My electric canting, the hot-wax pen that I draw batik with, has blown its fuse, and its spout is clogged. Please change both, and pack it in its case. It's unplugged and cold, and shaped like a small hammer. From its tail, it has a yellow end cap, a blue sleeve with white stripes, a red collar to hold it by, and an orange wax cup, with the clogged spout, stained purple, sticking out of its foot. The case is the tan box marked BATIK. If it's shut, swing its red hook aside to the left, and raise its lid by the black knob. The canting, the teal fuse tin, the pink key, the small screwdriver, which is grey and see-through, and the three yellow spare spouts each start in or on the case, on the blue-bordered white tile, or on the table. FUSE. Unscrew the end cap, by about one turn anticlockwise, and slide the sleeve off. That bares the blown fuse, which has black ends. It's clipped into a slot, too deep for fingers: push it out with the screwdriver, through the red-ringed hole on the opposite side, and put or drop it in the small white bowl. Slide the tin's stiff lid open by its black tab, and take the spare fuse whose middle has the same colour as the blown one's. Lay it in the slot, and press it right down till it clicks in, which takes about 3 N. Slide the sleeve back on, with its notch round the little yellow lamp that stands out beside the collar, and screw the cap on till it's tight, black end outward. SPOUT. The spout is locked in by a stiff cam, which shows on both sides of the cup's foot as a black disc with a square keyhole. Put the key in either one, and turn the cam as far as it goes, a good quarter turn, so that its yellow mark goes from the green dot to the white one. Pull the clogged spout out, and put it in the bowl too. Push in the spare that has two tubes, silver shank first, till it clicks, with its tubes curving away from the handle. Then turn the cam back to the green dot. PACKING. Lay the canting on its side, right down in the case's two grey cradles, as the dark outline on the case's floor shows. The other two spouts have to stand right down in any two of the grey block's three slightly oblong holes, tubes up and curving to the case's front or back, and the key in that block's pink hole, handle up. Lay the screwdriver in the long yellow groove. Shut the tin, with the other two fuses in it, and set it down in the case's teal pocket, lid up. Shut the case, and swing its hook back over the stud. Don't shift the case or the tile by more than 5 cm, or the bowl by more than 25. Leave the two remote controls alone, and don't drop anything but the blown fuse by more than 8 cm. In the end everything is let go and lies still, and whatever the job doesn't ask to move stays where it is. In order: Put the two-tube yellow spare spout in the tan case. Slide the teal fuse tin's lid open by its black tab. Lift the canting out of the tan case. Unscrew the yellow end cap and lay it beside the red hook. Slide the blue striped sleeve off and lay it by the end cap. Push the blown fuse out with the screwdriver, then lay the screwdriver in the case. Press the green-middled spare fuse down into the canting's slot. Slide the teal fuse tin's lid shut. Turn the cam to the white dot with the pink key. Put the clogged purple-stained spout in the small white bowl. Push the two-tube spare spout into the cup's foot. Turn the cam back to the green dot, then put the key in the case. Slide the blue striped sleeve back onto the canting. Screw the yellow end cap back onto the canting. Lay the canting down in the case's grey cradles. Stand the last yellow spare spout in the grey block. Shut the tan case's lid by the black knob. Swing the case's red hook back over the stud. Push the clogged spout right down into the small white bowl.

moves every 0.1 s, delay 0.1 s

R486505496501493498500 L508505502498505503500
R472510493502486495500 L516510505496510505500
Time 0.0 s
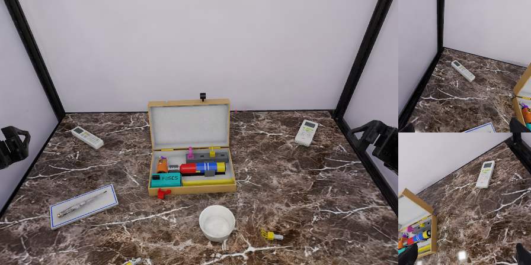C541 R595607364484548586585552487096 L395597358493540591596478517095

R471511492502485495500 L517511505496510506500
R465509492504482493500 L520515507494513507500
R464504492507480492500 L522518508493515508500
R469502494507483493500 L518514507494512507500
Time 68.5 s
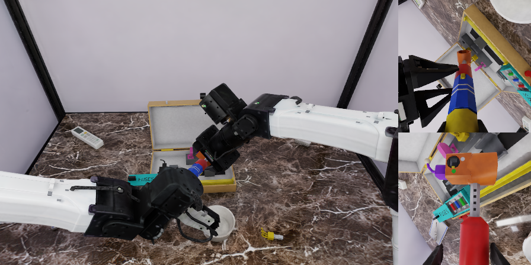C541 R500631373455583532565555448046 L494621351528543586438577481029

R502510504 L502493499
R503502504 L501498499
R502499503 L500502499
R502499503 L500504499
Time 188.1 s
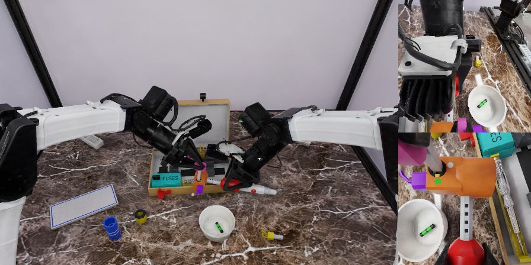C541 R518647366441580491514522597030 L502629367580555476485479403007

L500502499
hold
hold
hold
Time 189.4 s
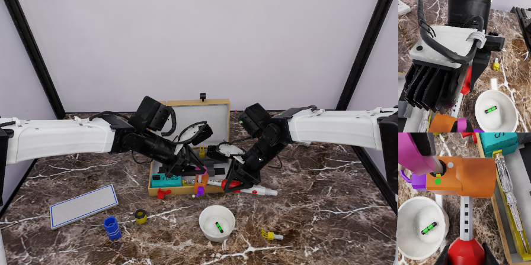C541 R518648365442581490514523596030 L502631367579561505519484403007

R498498502 L497497507500470506500
R498498502 L497497507501470506500
R498498502 L496497506501470505500
R498498502 L496497506501470505500
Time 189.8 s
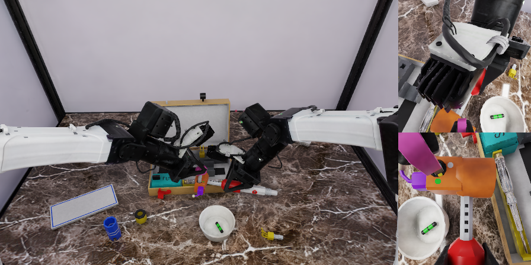C541 R518648365442581490514523596030 L502631367571565525542488410007

R498498502 L495497506501471504500
R498499502 L495497506501471504500
R498499501 L494496505502471504500
R498498501 L494496505502471504500
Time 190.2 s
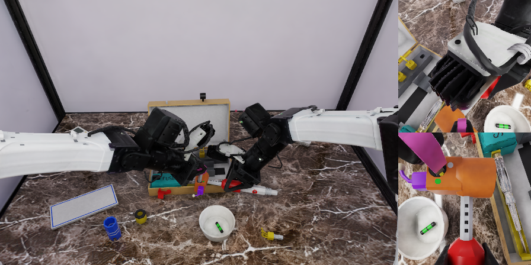C541 R518648365442581490515522596030 L502631368560568542562493422007

R498498501 L494496504502471504500
R498499500 L494496504501471504500
L495498503500471504500
R501501499 L496499503500471504500
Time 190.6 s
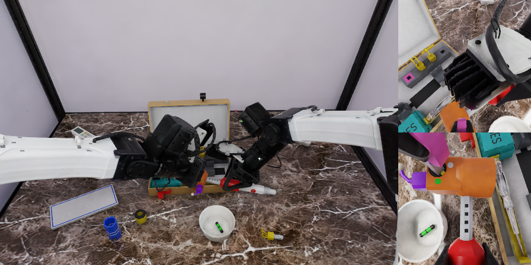C541 R517647366440580491514521597030 L501630368545568557579499439007

R502501498 L496500502501471504500
R502501498 L496499502501471504500
R502501498 L496499501502472504500
R502501498 L496499501502472503500
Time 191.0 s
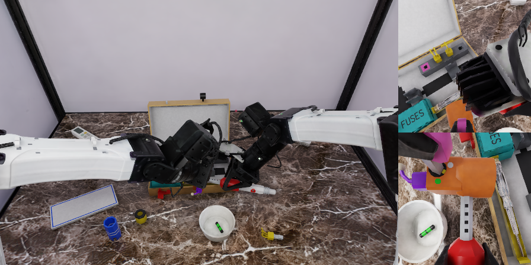C541 R517647366440580491514522597030 L501630369526570567591505460007

R502501498 L495499500503472503500
R502501499 L495499500503472503500
R502501498 L495498499503472503500
R501501498 L495498499504472503500
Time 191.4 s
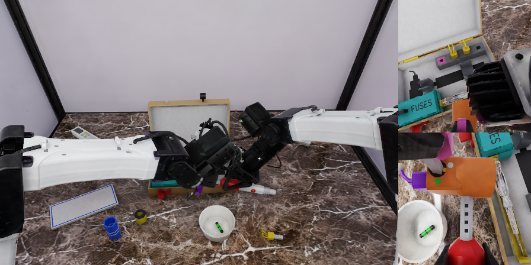C541 R517647366440580491515521597030 L500630369505569572598511482007

R501501498 L495498498504473502500
R501501498 L495498497504473502500
L494497496505473502500
L494497496505479501500
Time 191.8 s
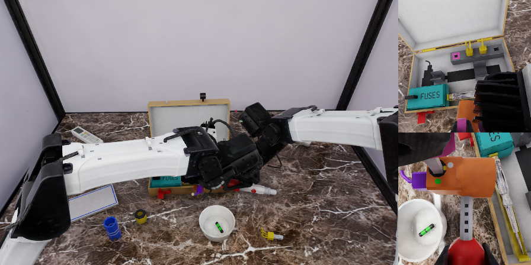C541 R518648366441580491515522596030 L500631369485568572598517505007

R499499498 L494496496505486499500
R498499498 L494496496504492498500
R498498499 L495495497503494498500
R499498500 L496495499503496499500
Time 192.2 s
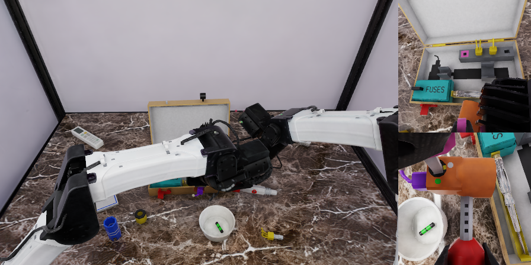C541 R518648365441581491514521597030 L500631368479567571598517514007

R499498501 L497495499503496499500
L498496500503497500500
R500499502 L498497501503498500500
R501500503 L499498502
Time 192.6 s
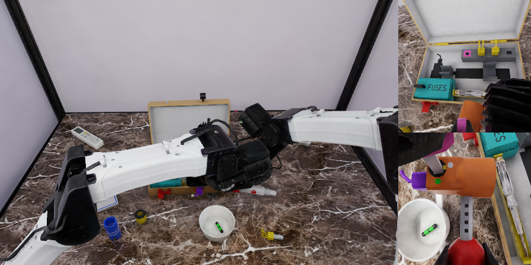C541 R517648365440580489513523597030 L500630368477567571597516517007

R501500503 L499498502
R501500503 L500499502
R502500502
R502500502
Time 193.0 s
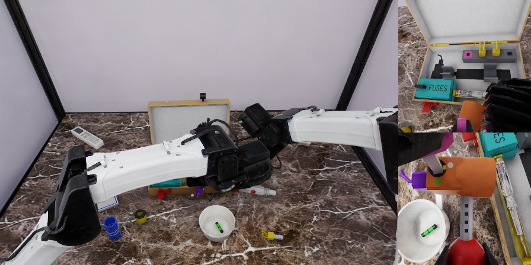C541 R517647365440579490513522597030 L499630368477566571597516517007

R502501502
R502501501
R502500501
R502501501
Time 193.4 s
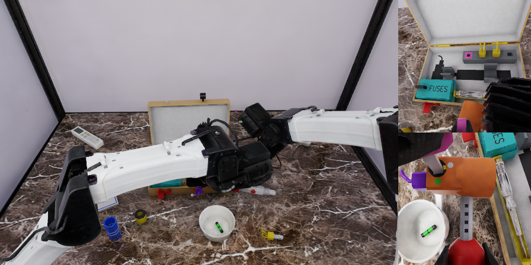C541 R517647365440579490513522597030 L499630368476565572597516517007

R502501501
hold
hold
hold
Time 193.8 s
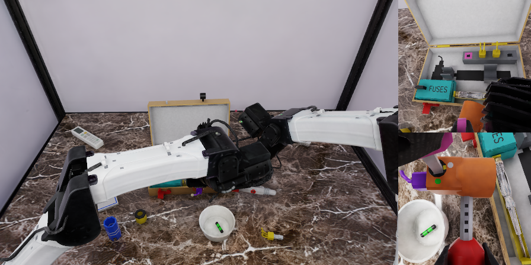C541 R517648365440580490514522597030 L499630368476565572597516518007

L500499500499500500521
L500499500499500500521
L500499500499500500516
hold
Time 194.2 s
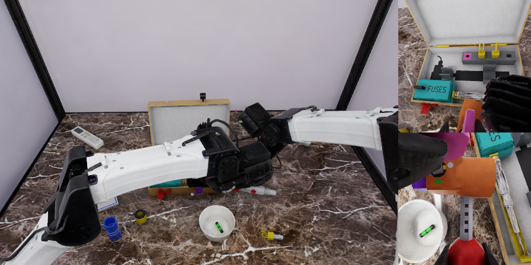C541 R518648366441580491516522596030 L500630368477565573597514518027

R500499498500497501490
R500499498500497501490
R500499498 L500492491
R500501497 L502486482
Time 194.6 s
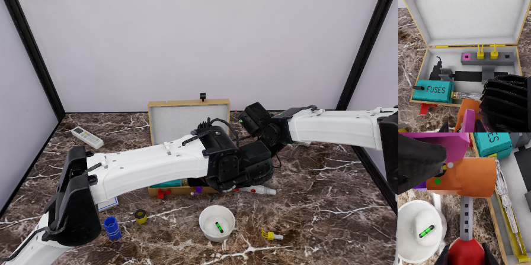C541 R517647366441580492515521596030 L500629368478565573597513518027

R500501496 L503483477499499497500
R500501496 L503484475499497492500
R500501496 L498487480498494487500
R499501497 L496484486499491481500
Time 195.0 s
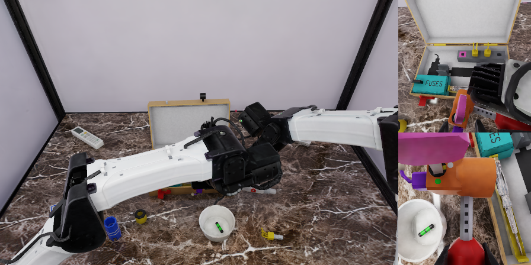C541 R518647366441580491514521597030 L504626362481566573598508519027

R493500506494504506490 L491479495499489477505
R486498515489509510490 L489473500501488473505
R479498521485512514490 L491472508502488470505
R475501527482515516490 L493477512502489469500
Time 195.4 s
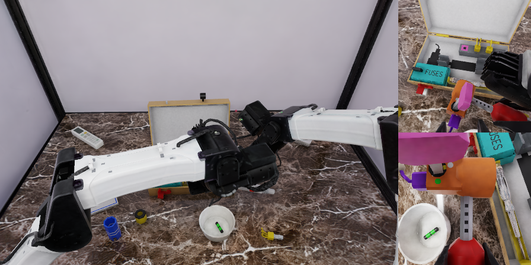C541 R515644367435575489515527595030 L501624360485569571596492528032

R474505527480516517490 L495485518502489468500
R473505525479516517490 L497492520501489469500
R480500519479516518490 L502495519502489468500
R488495513480516519490 L506495518502490467500
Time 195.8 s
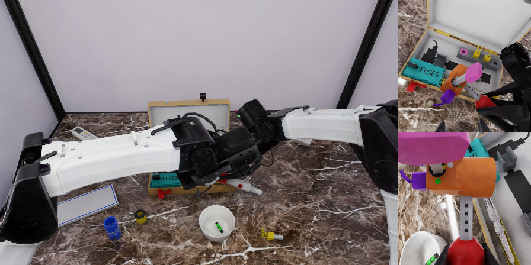C541 R508645374424563487523546586030 L498624364494571570588471538033

R501495502481515519490 L507495516502490469500
R510499494482514516490 L507493514503491471500
R512494491486512515490 L507490513503492474500
R504483497494508513490 L505489509502495480500
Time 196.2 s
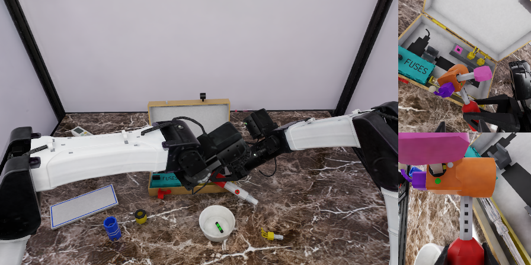C541 R511649372415552487529565570030 L499627368502571571576453544033

R501479500497506513490 L504486507502497485500
R502482500498506511490 L501485505502498489500
R506490497496506509490 L498485504502499491500
R508493496495506508490 L496486503501499493500
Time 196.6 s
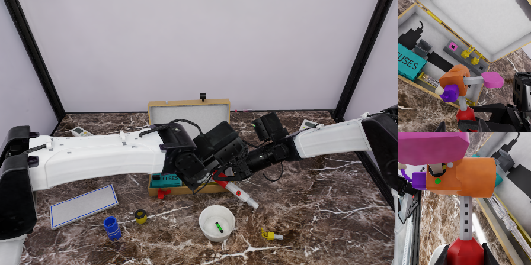C541 R512645370410544490527570566030 L501627369507570571571447546033

R507493498496506508490 L496486503501499494500
R507492498497505508490 L497486503501499495500
R506492498498505507490 L498492502501500497500
R504491500499503506490
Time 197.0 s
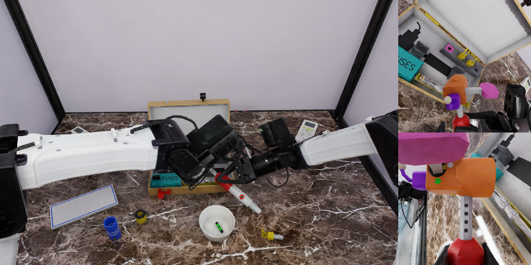C541 R514645369408539492527575561030 L500623369510568572567442545033

R502492501500502505490 L500505499
R501493502501502504490 L501505500
R502495501501502503490 L501503500
R502497501 L500503500
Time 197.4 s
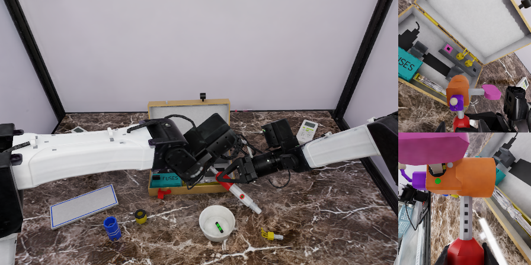C541 R514644369407536493525576560030 L499623369510568572567442545033

R503497500 L500503500
R502497501 L500503500
R501497502 L500502500
R500498502 L500503500
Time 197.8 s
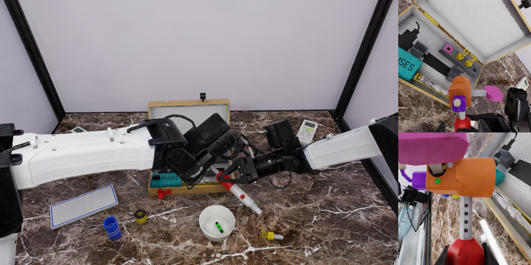C541 R514643369407535494525576560030 L499623369510568572567442545033

L500502500
L500502500
R501502499 L500502500
R501502499 L500502500
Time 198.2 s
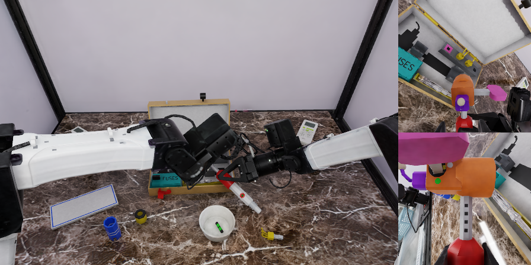C541 R514643369406535495525576560030 L500623369510568572567442545033

L500502500
L500502500
L500502500
L500502500
L500502500
L500502500
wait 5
L500502503
L500505506
L501508510
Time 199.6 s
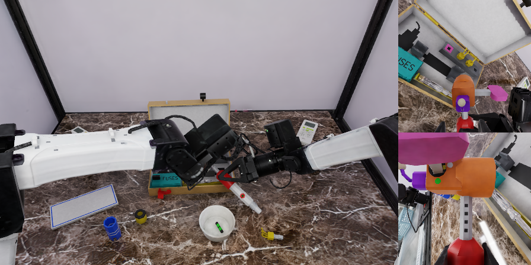C541 R514643369406535495525576560030 L500624369510569572568443545033

L501509512
L502509512
L504508510
L504507508
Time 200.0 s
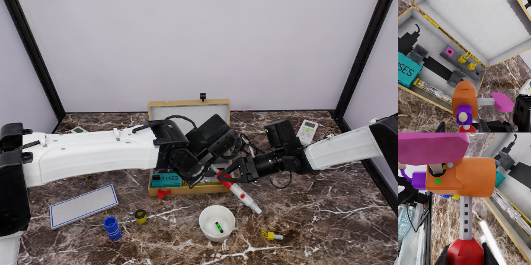C541 R514643369406535495525576560030 L499626373508569572569443546033

L504508507
L504508508
L503507506
L503506504
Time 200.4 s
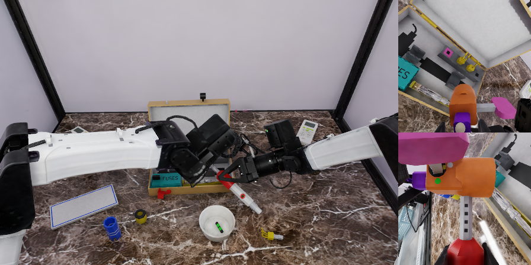C541 R514643369406535495525576560030 L500628375509568572569443546033

L502504502
L502502501
L502503501
L502502501
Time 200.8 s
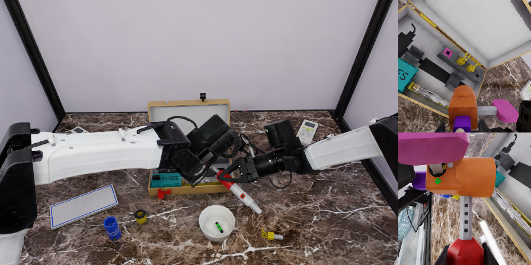C541 R514643369406535495525576560030 L500629375509568572569443545033

L501502501
hold
hold
hold
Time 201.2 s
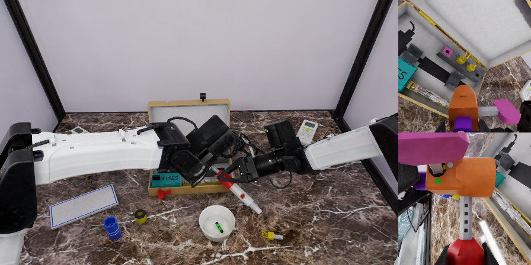C541 R514643369406535495525576560030 L500630375510569572568443546034

hold
L500499500500500499477
L500499500500500499477
L500499500500500500485
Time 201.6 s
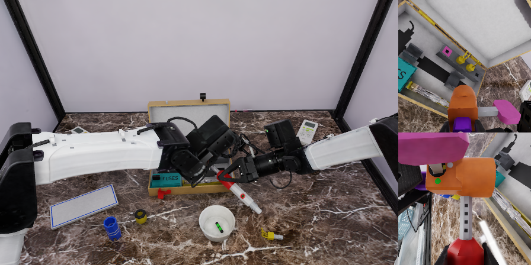C541 R514643369406535495525576560030 L500630375510569572568442545016

L500498500500500500495
L500498499500500500495
L499498500500500500495
L499498500500500500505
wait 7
L500496496501499501500
L501494493503499502500
L500492491504497502500
L498490490505496503500
L496487489505496503500
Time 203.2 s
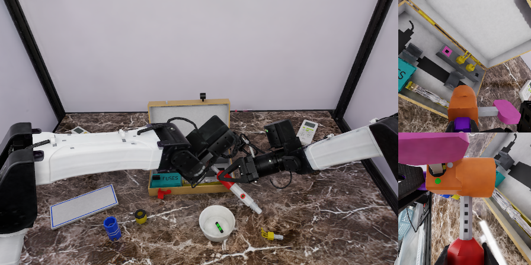C541 R514643369406535494524576560030 L500629375510568573568442545016

L495485488504496503500
R500501502 L494482486503497502500
R500502503 L493478485501498501500
R501502504 L491475483501500500500
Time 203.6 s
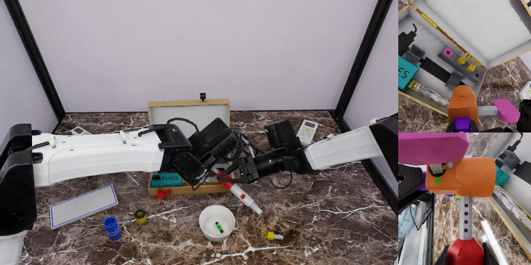C541 R514642368406533492522576561030 L500629373507567574568443545016

R501502505501502498490 L491471481500501499500
R502503505500503498490 L492472482
R502505505499503497490 L493477484
R501503502 L496487488
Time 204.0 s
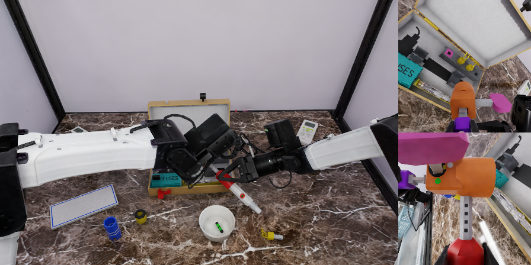C541 R514643370406535496525575562030 L498623371508568573569443545016

R500502498 L499493492
R498500496 L502494493
R498499496 L503493494
R498499497 L503493495501499497500
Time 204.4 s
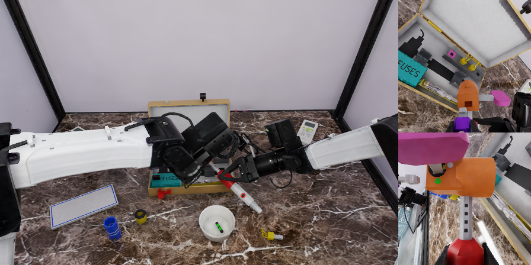C541 R515644370407536496527575560030 L497623369508568572570444545016

R497498497 L502493497501499497500
R497498498 L500493500501499498500
R498498498 L500493501
R499498499 L500494501
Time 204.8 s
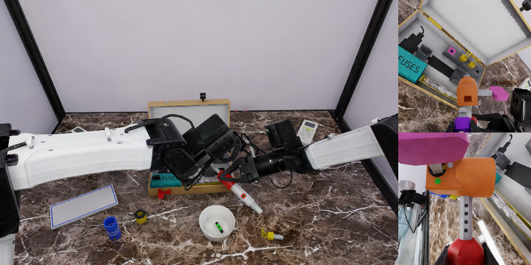C541 R515644370407537496527575560030 L498622368508568572569443546016

R499498499 L500495501
R499498499 L500496501
R499499500 L500497501
L500498501
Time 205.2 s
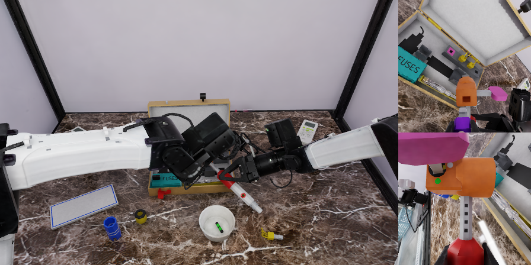C541 R515643370407535495525575560030 L498621368509568573568443545016

hold
R500502500
R500502500
R500502500
R500502500
R500502500
R500502500
hold
R500502500
hold
R509502500 L499497495498501500500
R518502500 L498493489496502501500
R525501499 L503499477489505503500
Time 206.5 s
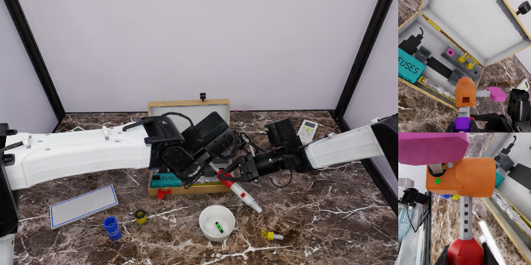C541 R515643370407535495525576560030 L497621368508568573569443546016

R531501498 L509507467483508505500
R532500494 L515522462478510507500
R532498490 L516541461474511510500
R531494489502497501490 L516561463471511513500
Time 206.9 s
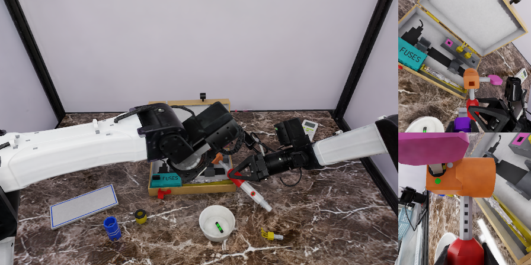C541 R524645372407536496528577558030 L501615361514575565572448545016

R531492489503497502490 L515571464469511515500
R531492489503497502490 L514569466469511514500
R530493487502497501490 L514563468469511513500
R529494486501497501490 L512561470470512512500
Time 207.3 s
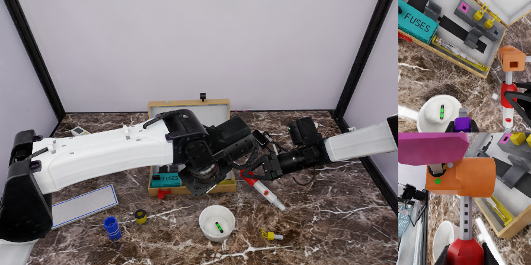C541 R533645373407536497528576559030 L506630354510589544580467549016

R527493486501497501490 L509558472471512512500
R521491487501496502490 L503552476476510511500
R519490488502496502490 L499546481480509509500
R517488490502497502490 L496541486484507508500
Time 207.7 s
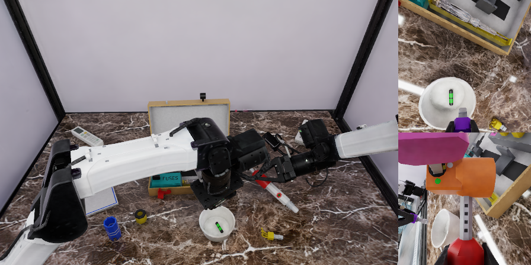C541 R540646371407537496528576558030 L511641348506596526587482547016

R516487492502497503490 L496537490486505506500
R513487492502498503490 L495535494488504506500
R511487492502497503490 L494535496490502506500
R509488492501497503490 L494533497491502505500
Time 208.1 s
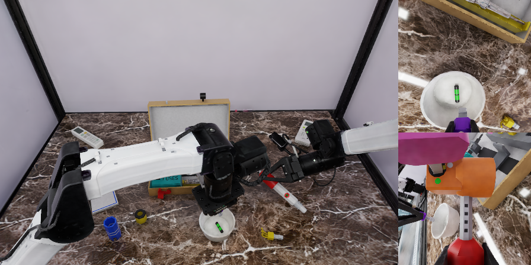C541 R545646371407538496528576559030 L511644347506598520588486544016

R509488493501498503490 L495533497492501505500
R510489493501498503490 L495535496493501505500
R510492492500498503490 L494537497493501505500
R510491492500498503490 L494539497493501505500
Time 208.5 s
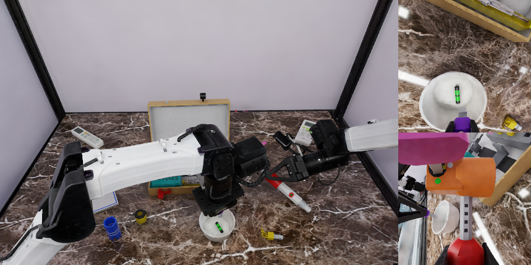C541 R548645371408538496528575560030 L511646347505598519589487544016

R506491493499499503490 L495534498493501504500
R503493493499499503490 L496529498494501503500
R501494493498499503490 L496527498494501503500
R500493493498499503490 L494527498494501504500
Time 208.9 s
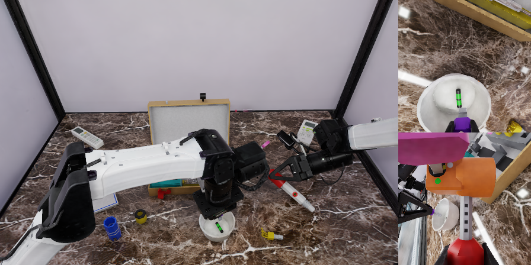C541 R549644371408538496528574561030 L511649347505598519589487544016

R500493493498499503490 L494524498494500504500
R500493493498499503490 L494524498494500504500
R501494494499499503490 L494522498494500504500
R501495496 L495518497495501504500
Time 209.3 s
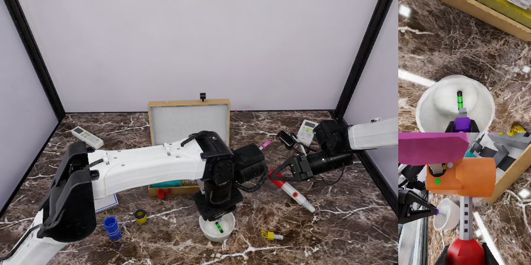C541 R549644370407536495526575561030 L510652347503599516589490544016

R501496497 L498510497497501502500
R500497498 L500502498
R500498499
hold
